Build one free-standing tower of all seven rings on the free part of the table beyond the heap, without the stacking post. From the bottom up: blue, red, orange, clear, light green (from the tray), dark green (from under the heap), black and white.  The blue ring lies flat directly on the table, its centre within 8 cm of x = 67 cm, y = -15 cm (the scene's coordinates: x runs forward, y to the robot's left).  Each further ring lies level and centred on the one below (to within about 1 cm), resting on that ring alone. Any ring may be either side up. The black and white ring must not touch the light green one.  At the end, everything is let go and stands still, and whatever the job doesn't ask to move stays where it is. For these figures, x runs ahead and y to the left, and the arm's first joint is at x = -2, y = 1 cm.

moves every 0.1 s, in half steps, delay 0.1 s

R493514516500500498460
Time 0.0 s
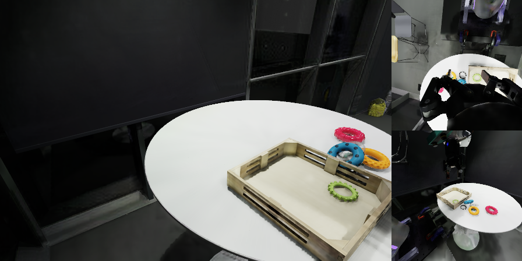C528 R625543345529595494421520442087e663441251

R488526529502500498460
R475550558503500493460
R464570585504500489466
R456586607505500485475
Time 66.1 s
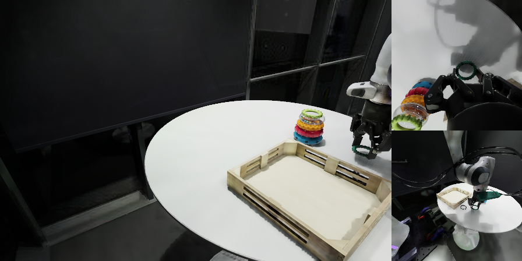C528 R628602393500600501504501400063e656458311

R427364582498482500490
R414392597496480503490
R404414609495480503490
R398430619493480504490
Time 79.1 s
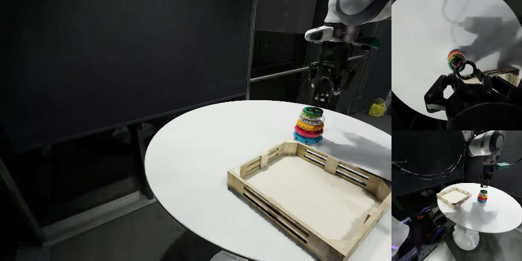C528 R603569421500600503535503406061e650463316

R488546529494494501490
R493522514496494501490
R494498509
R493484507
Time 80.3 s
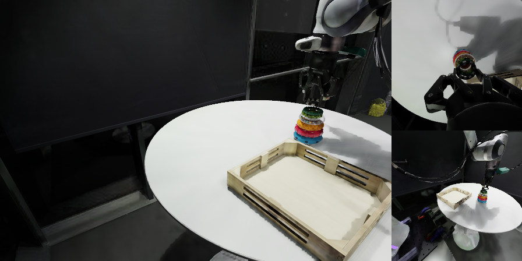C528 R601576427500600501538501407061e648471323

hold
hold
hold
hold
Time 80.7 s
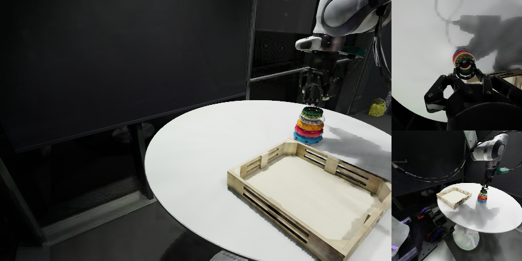C528 R601576427499600501538501407061e648471323

hold
R501512496
R500524492498500498490
R500530490
R498532490
R498526492
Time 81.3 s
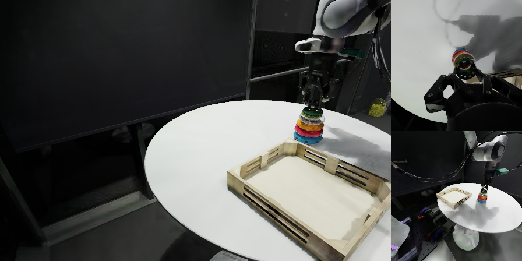C528 R601578426500600500538500407061e648471323

R499518496
R500510498
R500508500
R500506500
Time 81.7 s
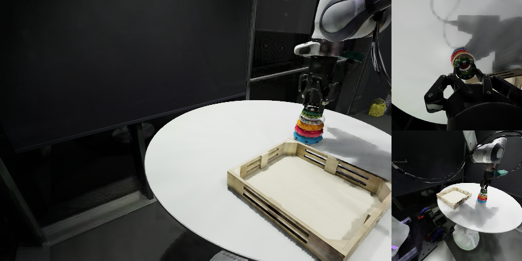C528 R601580425500600498538499407061e648472324

R500506500
R500506502502502502514
R500504502502502500514
R500502502502502500514
R500500502500502500509
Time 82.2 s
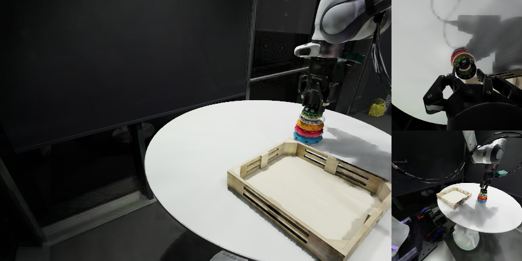C528 R601580425500600499538499407070e648472324

hold
hold
hold
hold
hold
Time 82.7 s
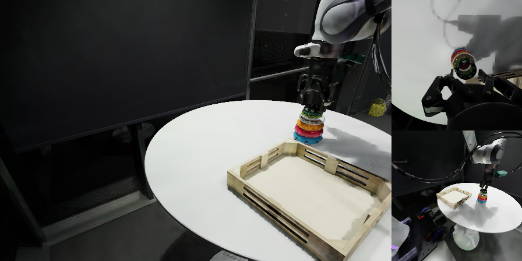C528 R601581425500600499537499407075e648472324

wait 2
R500476500
R500452500
R509414486
R518382468
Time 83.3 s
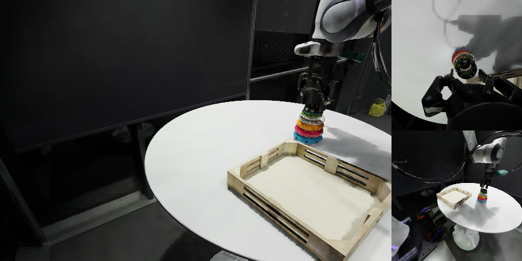C528 R601578426500600500537500407075e648471323

R523378452
R525386442
R519428445
R513464454495496503500
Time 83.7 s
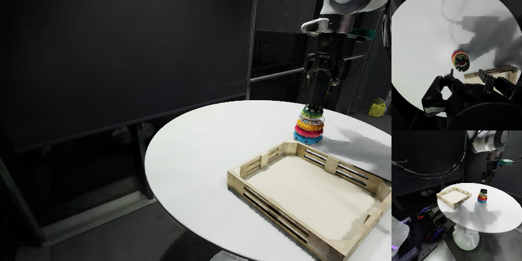C528 R603562424501600502535501406075e649464317

R507490464495494503500
R502502471495494503500
R501504475495494503500
R500500480496494503500
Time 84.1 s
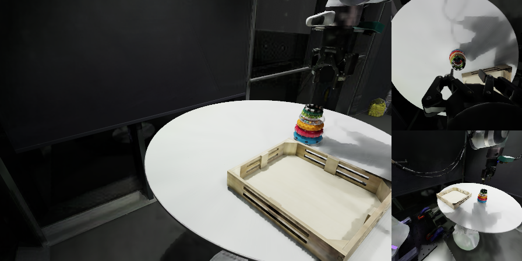C528 R605559421501600501535500406075e650461314

R501496484496496503500
R500492490
R501494494
R499496496
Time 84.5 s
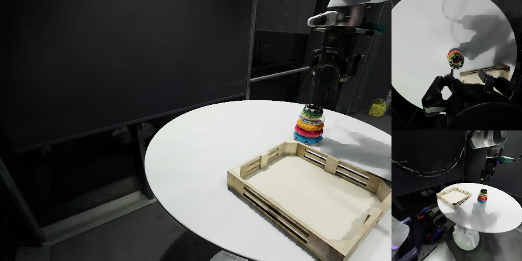C528 R605559419500600500537500407075e651461313

hold
hold
hold
hold
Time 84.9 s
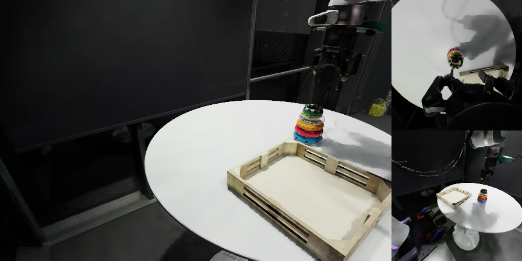C528 R605559419500600499537499407075e651460313

hold
hold
hold
hold
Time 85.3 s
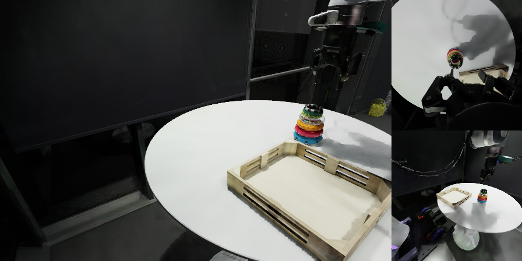C528 R605559419500600499537499407075e651460313

hold
hold
hold
hold
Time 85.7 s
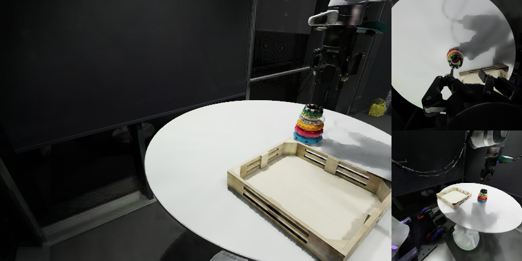C528 R605559419500600499537499407075e651460313

hold
hold
hold
hold
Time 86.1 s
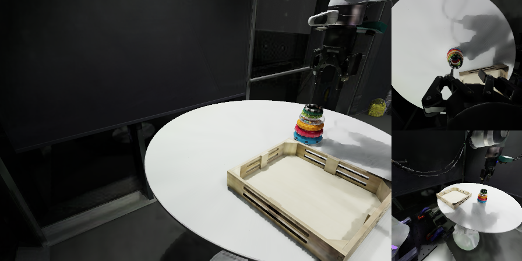C528 R605559419500600499537499407075e651460313

done
